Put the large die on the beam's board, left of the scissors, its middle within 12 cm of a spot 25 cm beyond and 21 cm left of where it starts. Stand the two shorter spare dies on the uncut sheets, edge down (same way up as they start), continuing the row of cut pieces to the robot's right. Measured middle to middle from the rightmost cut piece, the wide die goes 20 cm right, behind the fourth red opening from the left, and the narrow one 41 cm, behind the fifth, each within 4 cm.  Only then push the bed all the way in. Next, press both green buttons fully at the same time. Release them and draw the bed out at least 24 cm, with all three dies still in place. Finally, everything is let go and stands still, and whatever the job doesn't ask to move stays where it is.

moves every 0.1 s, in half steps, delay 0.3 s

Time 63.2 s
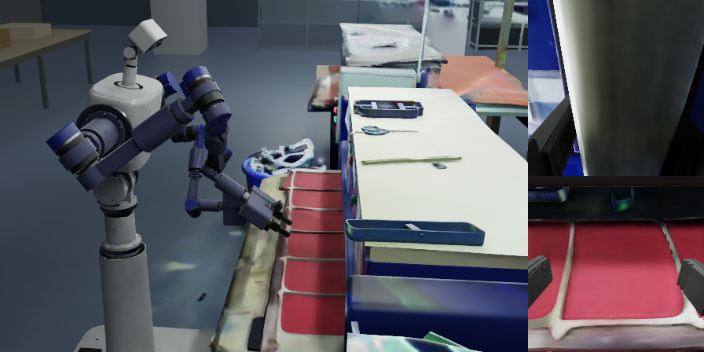C520 R519693670581558491488501401073e468588618 L499739820599500488500600500035e425683894 E497548

L516500498
L508500497
hold
L500500500
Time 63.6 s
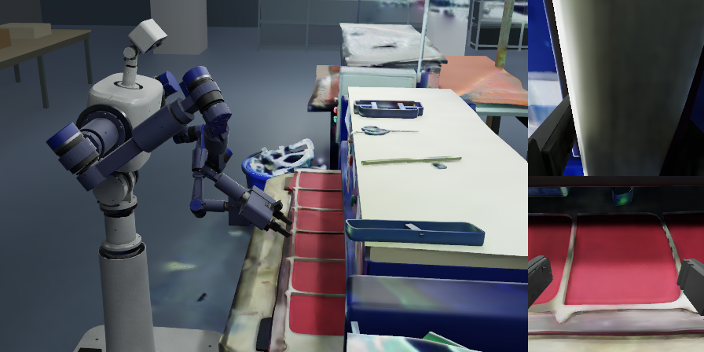C520 R519693670581558491488501401073e468588618 L504739819599500488500600500035e427682893 E497548

L496502501
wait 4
L500498498500502500526
L500498498500502500526
L502500498502500500519
hold
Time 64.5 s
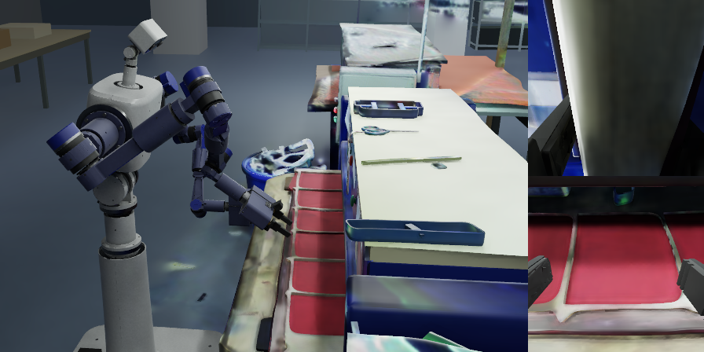C520 R519693670581558491488501401073e468588618 L504740819599500488500600500038e427682893 E497548

hold
hold
hold
L480498501
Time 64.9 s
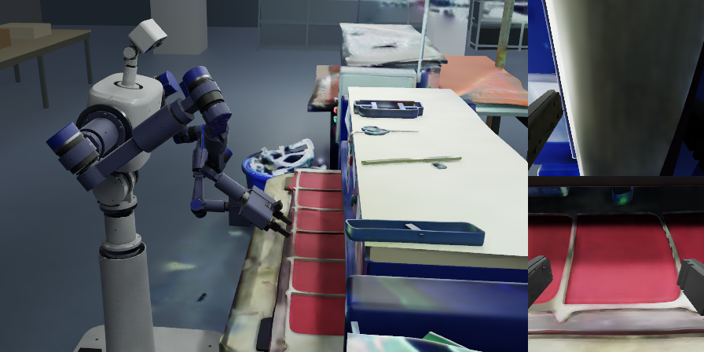C520 R519693670581558491488501401073e468587618 L505740818599501488499600500060e427682893 E497548

L460496504
Re493478521 L436494506
Re492474528 L418488509
L440448507500500500495
L468406505500500500495
R506494501499500496495 L506390499500500500490
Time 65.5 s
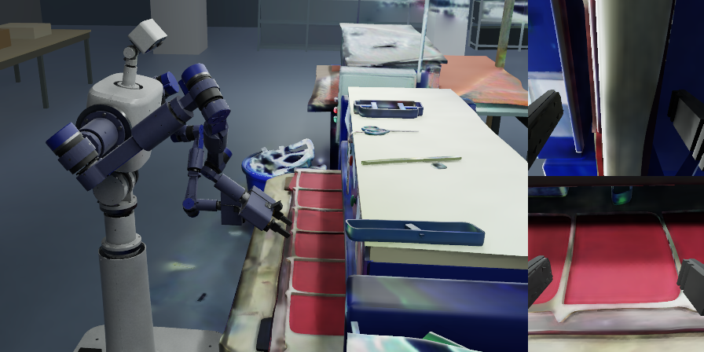C520 R519694669581558491487502401073e467586619 L497738818599500487500600500060e425682894 E497548

R512488502498500490495e494478541 L535390491500500500492
R519480505498500484487e493480550 L565406478498500498488e536466511
R525472506495498481489 L588424468498500500491e552478496
R533466507496500474480 L600428464500500500488
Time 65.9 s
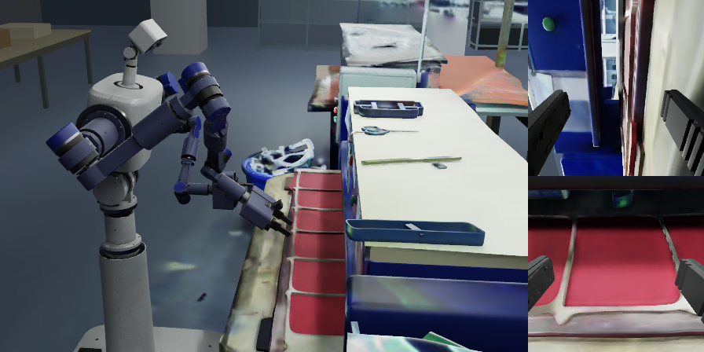C520 R519693670582557491488501401071e467585621 L489722819599501487499600500051e420675902 E497548

R540460508497500468483 L601432462500500498490
R544458509495498466475 L601434462500500498487
R546454511495500464480 L599434462500500498490
R549454513496500464475 L599434460500500498488
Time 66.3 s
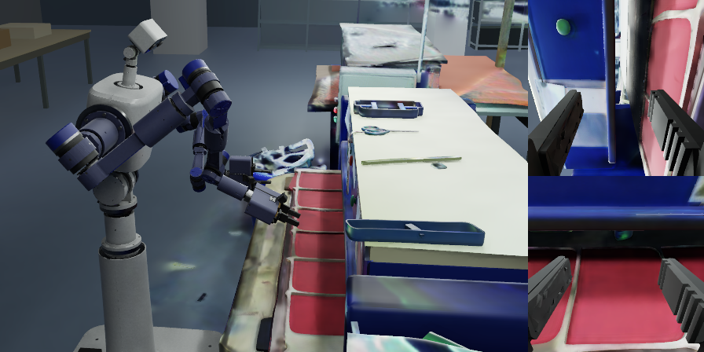C520 R526685671591540489488501401048e468585630 L509702813599501488499600500035e430669902 E497548

R550458510495498466481 L601434460498500500491
R552468506496498474488 L601432460498500500488e572474467
R553476504497500482494 L599432460500502498491e571468465
R553484500498500488494 L599436462500502498494
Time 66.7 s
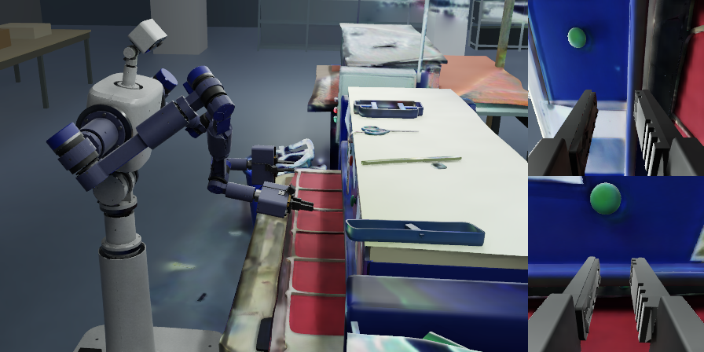C520 R537675673598513488488501401014e469589639 L531689805599501488499600500019e442667896 E497548

R548492499499498494500e505512491 L598444467
R544496497e504510485 L591460472500500498494
R542498496 L586476479
R532498497 L567488486
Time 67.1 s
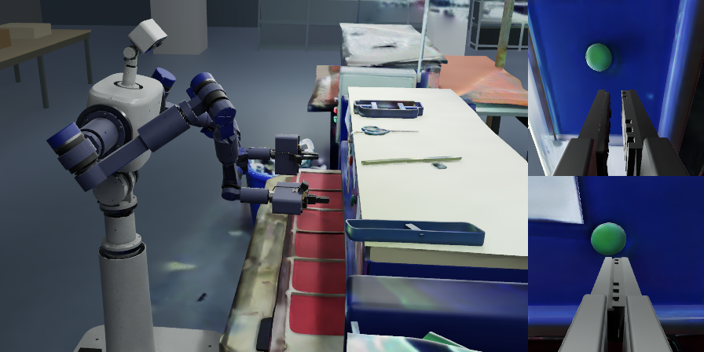C520 R547671673599501487487501401000e470593642 L550678798599501487499600500006e455663890 E497548

R524498500 L551494490
R514498502 L526498496
R504498501 L506498499e508490497
R500496502 Le506490499
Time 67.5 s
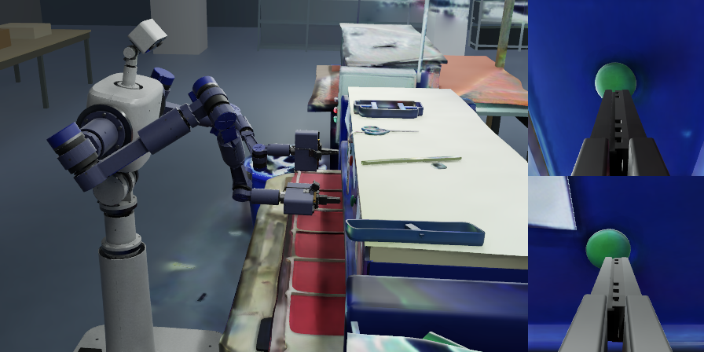C520 R556671672599500488488500401000e470595639 L569672793599500487500600500000e464659883 E497548

R501498504
R503498504
hold
hold
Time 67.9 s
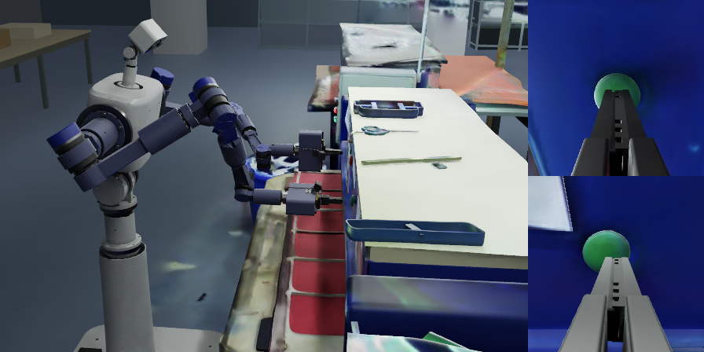C520 R557671672599500488488500401000e470595639 L571672792599500487500600500000e466658881 E497548

hold
R513496506 L509498507
R526494512 L518498513
R524496508 L521498507
R520498501 L520498499
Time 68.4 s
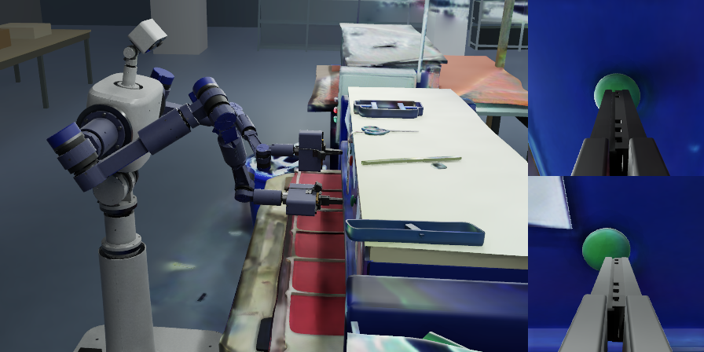C520 R557671672599501488488500401000e470595639 L572672792599500487500600500000e466658881 E497548

R516498498 L514498498
R512500496 L510500498
R508500499 L510500498
R506500501 L508500499
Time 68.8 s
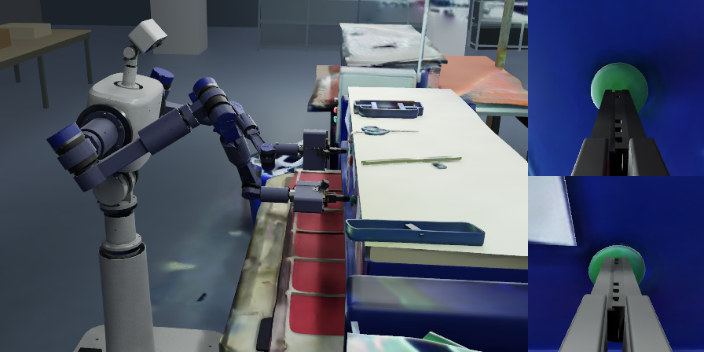C520 R562670673599500488488501401000e470596640 L576671794599500487500600500000e467657881 E497548

R506500499 L506500499
R506500499 L508500499
L506500501
hold
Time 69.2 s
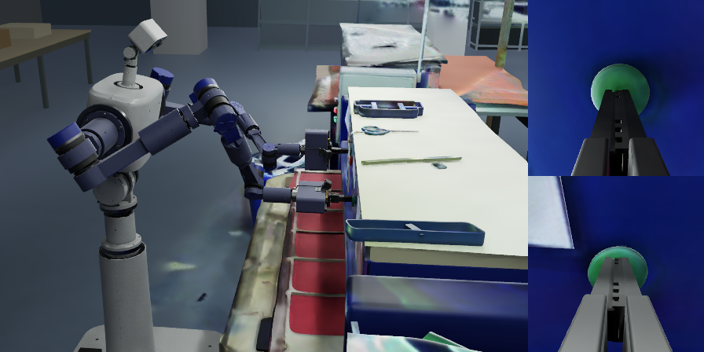C520 R564670673599500488488501401000e471596640 L577671794599500487501600500000e467657881 E497548

hold
hold
R496500501 L496500501
R492500501 L492500501
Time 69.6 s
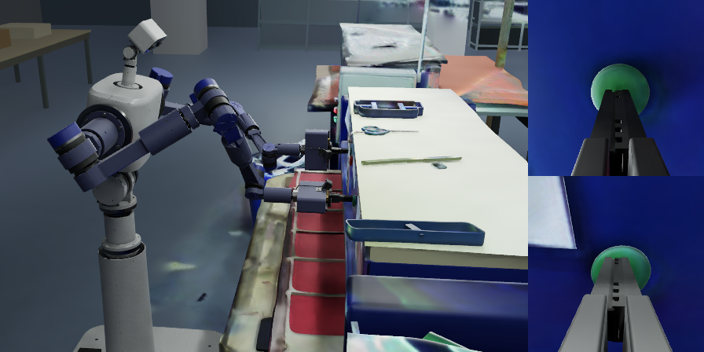C520 R564670673599500488488500401000e471596640 L577671794599499487501600500000e467657880 E497548

R496498499 L494500499
R498500498
hold
hold
hold
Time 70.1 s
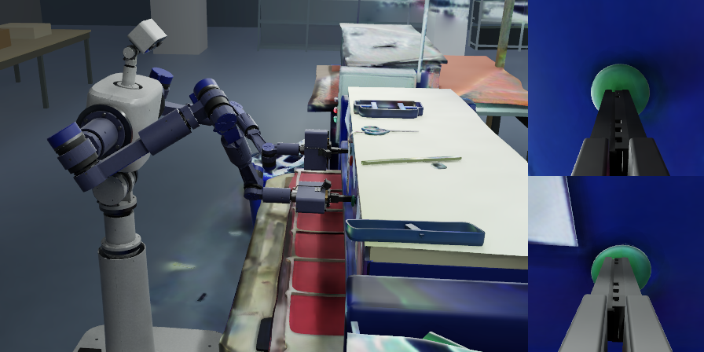C520 R564670674599500488488500401000e471596640 L577671794599500488500600499000e467657881 E497548

R504500499 L504500499
R506500499 L508500499
R504498499 L508500497
R504498499 L508500499
L506500499
hold
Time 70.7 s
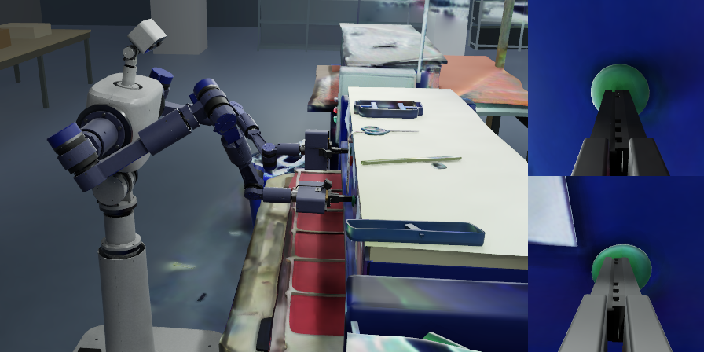C520 R564670674599501488488500401000e471596640 L577671794599500487500600500000e467657881 E497548

hold
hold
R496500499 L498500500
R492500499 L492500501
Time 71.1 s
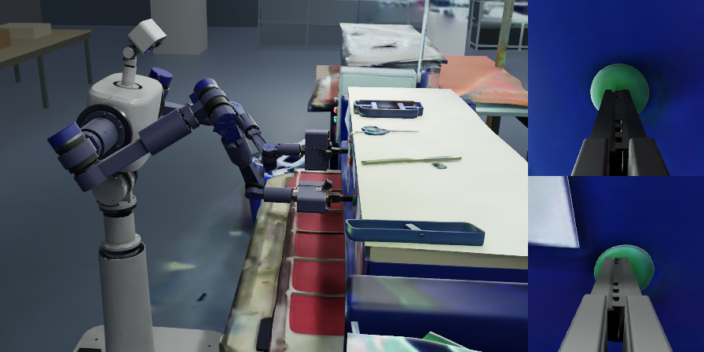C520 R564670674599501488488500401000e471596640 L577671794599500487500600500000e466657880 E497548

R494500499 L496502501
R497500496
B504501495
hold
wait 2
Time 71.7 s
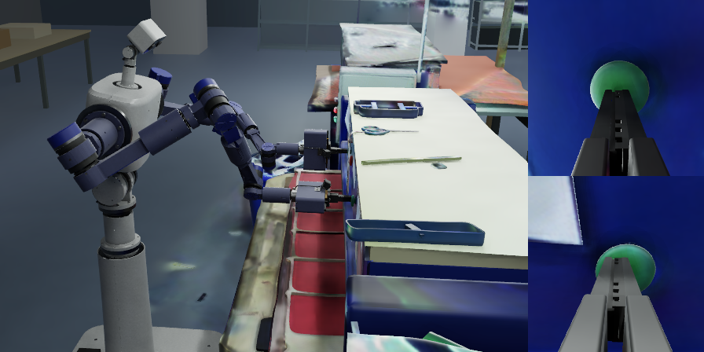C520 R564670674599500489489500401000e471596640 L576671794599500487500600500000e466657881 E497548

hold
hold
R480500501 L480500499
R460502502502502498500 L458500502
R440500489502502498514 L433510510500500502514
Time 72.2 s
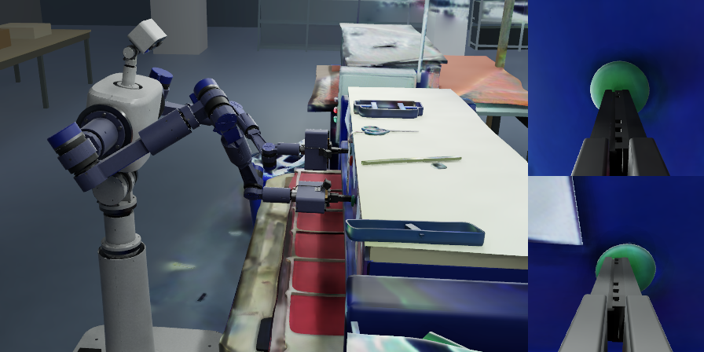C520 R564670674599500489489500401000e471596640 L577671794599500488500600500000e467657881 E497548

R424498477500500500508 L411520516500500502507
R434494455500500500515 L402540523500500502506
R448492435500500500512 L400558532500500502505
R452492426500502500521e498488436 L398564534500500500513
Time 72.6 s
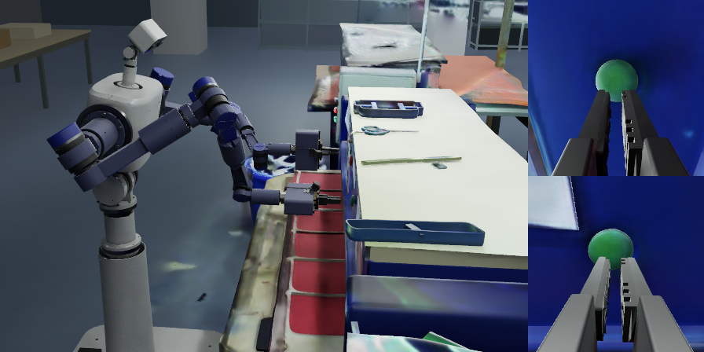C520 R553671672599500488488500401007e470595639 L566672794599500487500600499007e462658885 E497548

R452492426500502500516e499494425 L398564534500500500510
R454494424500500500521 L398564534500500502514e452512532
R456492426500500500515 L396566534500498502511e456510527
R465492441500500500513e492498434 L398562534500498500514
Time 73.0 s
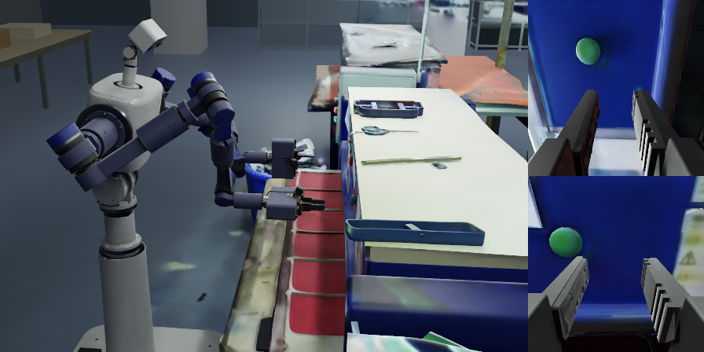C520 R541669658599500487487500401033e469591630 L544683801599500487500600500020e451663893 E497548

R473494458500500500508e494506434 L398564534500500500510
R486498476 L396564534502500502513
R497500494 L396564534502500502510
L396564534500500500514
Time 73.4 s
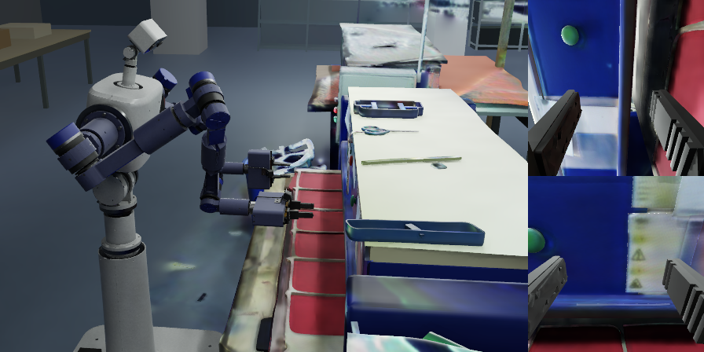C520 R533668646599500488488500401056e468589619 L524695807599500487500600499039e442666898 E497548

Re499508482 L396564532500500500511
Re499510478 L413574528500500502511
L429586523500500502507
L460592514
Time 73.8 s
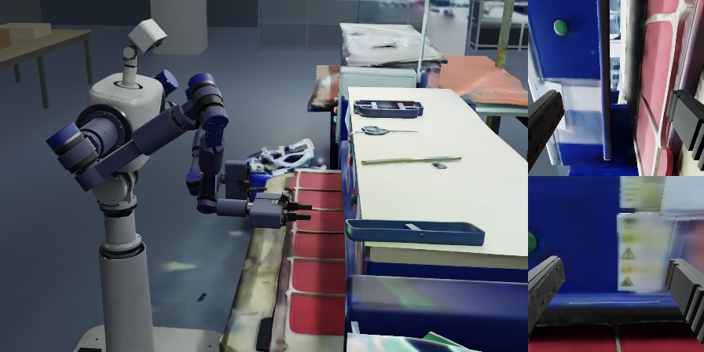C520 R531667642599500487487501401059e467590614 L502709814599500487500600499058e431670901 E497548

L486598502e514542461
L520578497e526532462
L545556491
L557528491500500500494
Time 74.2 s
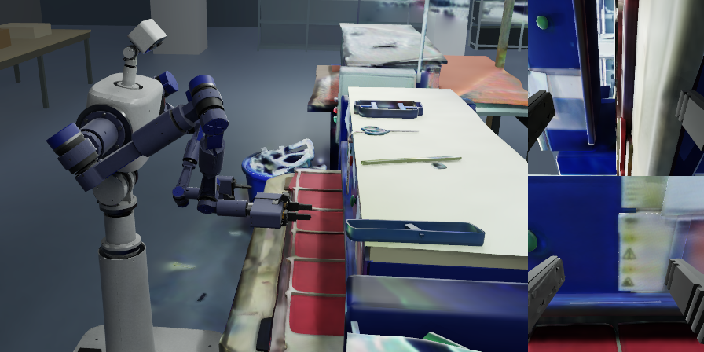C520 R532667643599500487487501401059e468591612 L487730820599501487499600500069e426677898 E497548

L563506490500500500494
Re500506488 L558498493500500498494
Re500506488 L550498494
L526500496500500500460
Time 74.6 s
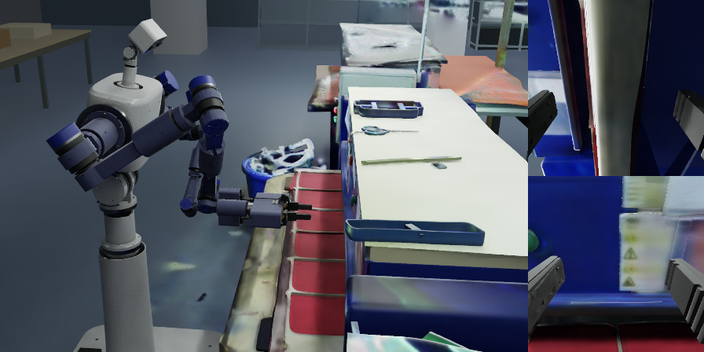C520 R532667643599500487487501401059e468591612 L496740819599501488499600500065e432681892 E497548

L506500499500500500460
L502500500500500500460
L500500500500500500466
L500500500500500500466
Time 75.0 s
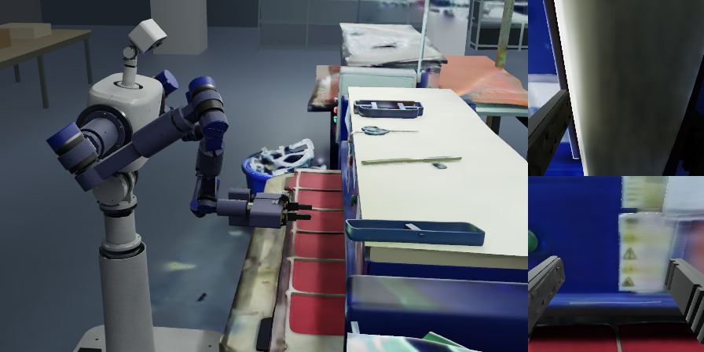C520 R532667643599500487487500401059e468592611 L504739818599500488500600500041e435680891 E497548

L500500500500500500466
hold
hold
hold
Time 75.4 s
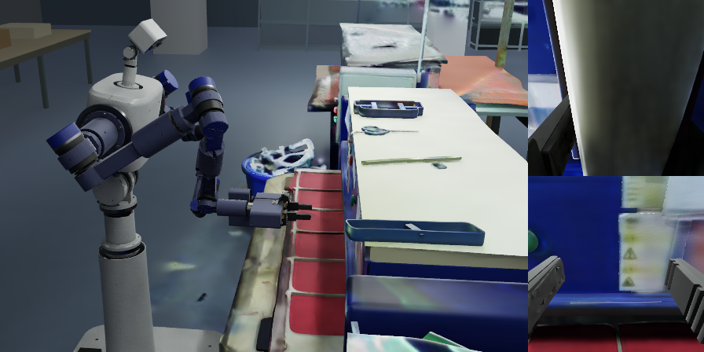C520 R532667643599500487487501401059e467592611 L504739818599500488500600500035e435680891 E497548

hold
L492500501
L486498502
L478500501
L468500503
L458500505
L448500506
L438500508
L433500509
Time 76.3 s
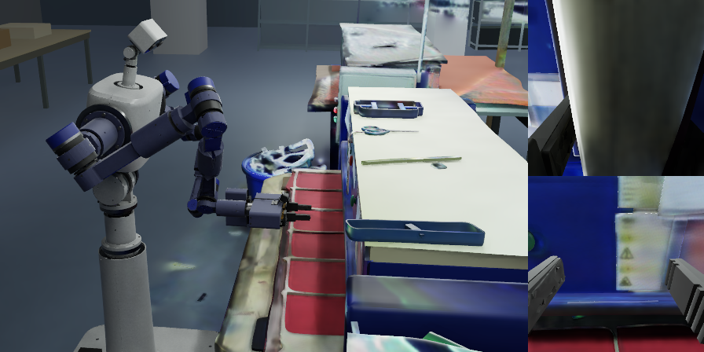C520 R531667642599500486486501401059e467592610 L501739818599500488500600500035e435681891 E497548

L422500508
L412502510
L405500513
L401500514
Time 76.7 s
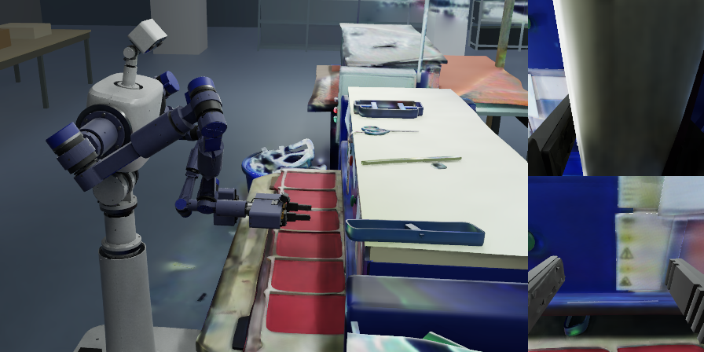C520 R531667642599500486486501401059e467592610 L487739820599500487500600500035e429682893 E497548

L405502511e473514496
L409500511e475516494
L421500511
L429500509
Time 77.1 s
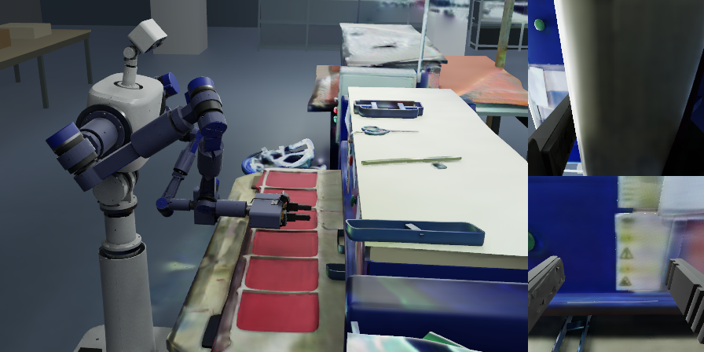C520 R531667642599500486486501401059e467592610 L467739822599500487500600500035e422685893 E497548

L438500508
L446500507
L454500505
L462500506
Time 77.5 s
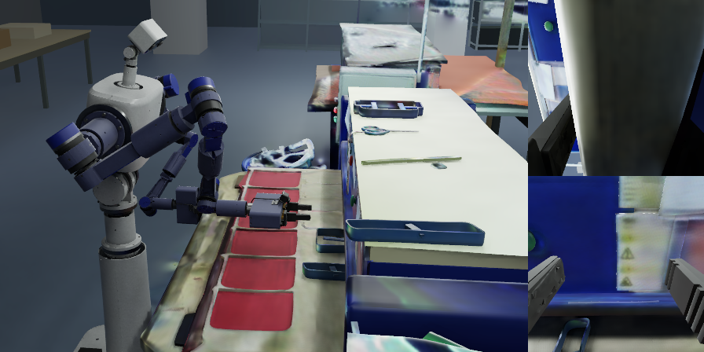C520 R531667642599500487487501401059e467592610 L450739824599501487499600500035e416688892 E497548

L472500504e469498507
L480500503e467496509
L488500504
hold
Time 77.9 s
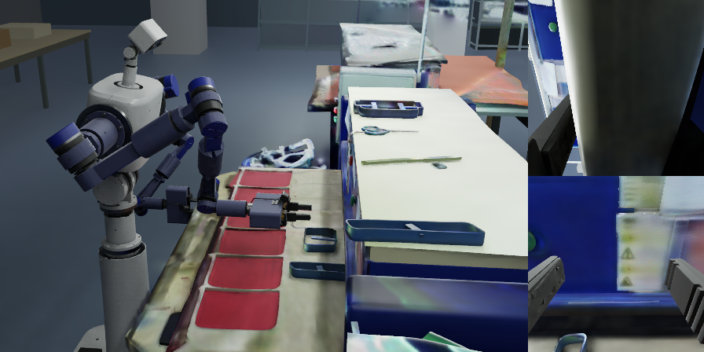C520 R531667642599500487487501401059e467592610 L441739825599501487499600500035e411690891 E497548

hold
hold
L500500500500500500526
L500500500500500500526
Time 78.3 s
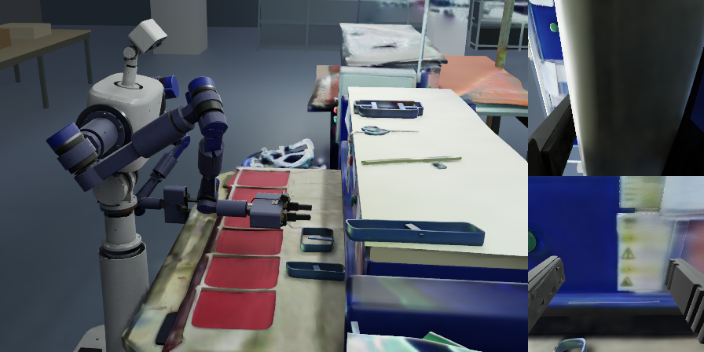C520 R531667642599500487487501401059e467592610 L439739825599501487499600500035e408689892 E497548

L498500500500500500519
L500500500
hold
hold
hold
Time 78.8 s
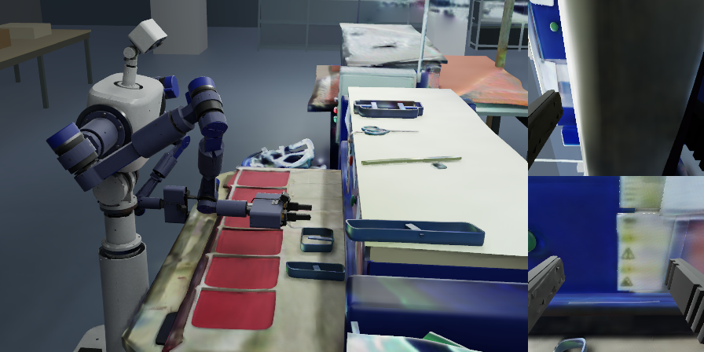C520 R531667642599500487487501401059e467592610 L439739825599501487499600500060e408689892 E497548

L480500503
L462500506
L442500507
L428500507
L438500506e445500501
L452500506e448494506
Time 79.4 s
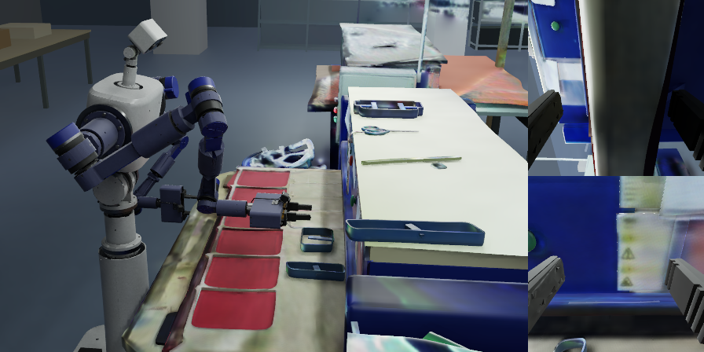C520 R531667642599500487487501401059e467592610 L434739827599501487499600500060e405690892 E497548

L472502504
L492500501
hold
hold
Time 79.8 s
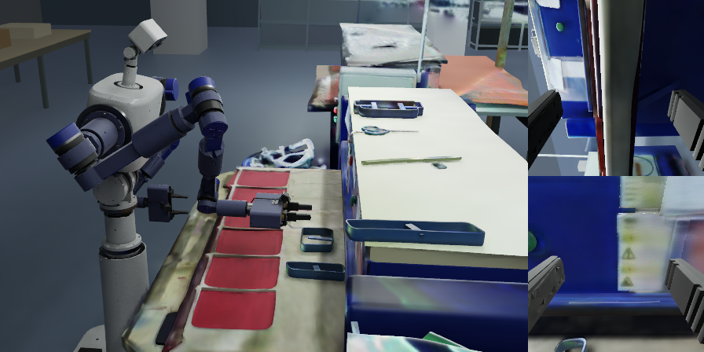C520 R532667642599500487487501401059e467592610 L422739828599501487499600500060e396690892 E497548

hold
hold
hold
hold
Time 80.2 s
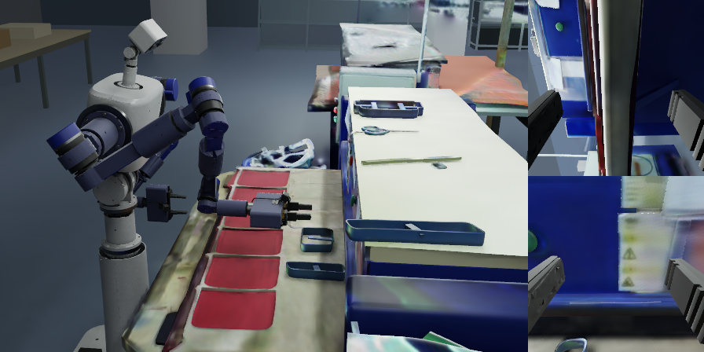C520 R532667643599500487487501401059e468592610 L421739828599501487499600500060e395690892 E497548

hold
hold
hold
hold
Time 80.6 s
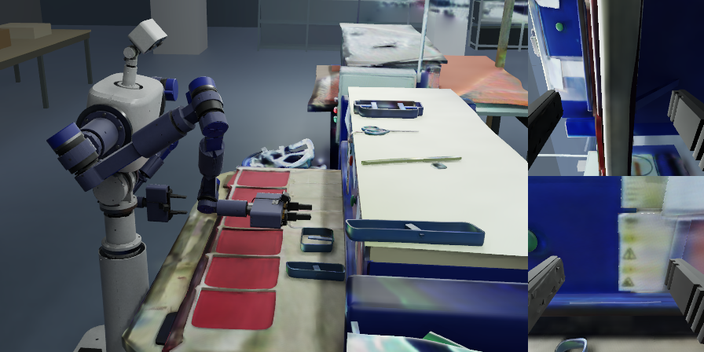C520 R532667643599500487487501401059e468592610 L421739828599501487499600500060e395690892 E497548

hold
hold
hold
hold
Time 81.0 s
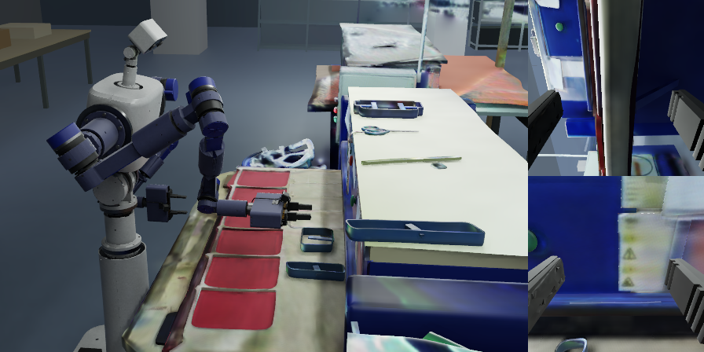C520 R532667643599500487487501401059e468592610 L421739828599501487499600500060e395690892 E497548

done
